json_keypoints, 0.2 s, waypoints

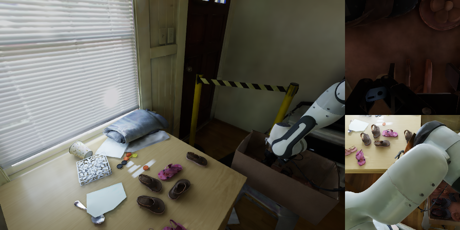R 498 -216 -92, -4 3 -100, -1 100 3, 74. Camera 176 702 754, 73 -45 -52, -51 -86 3
{"arm": {"points": [503.4, -219.4, 27.4, 498.7, -263.4, -93.7, 497.3, -169.3, -91.2]}}

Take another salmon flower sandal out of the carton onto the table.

{"arm": {"points": [506.5, -219.1, 18.4, 501.0, -242.5, -101.8, 500.0, -192.7, -101.1]}}
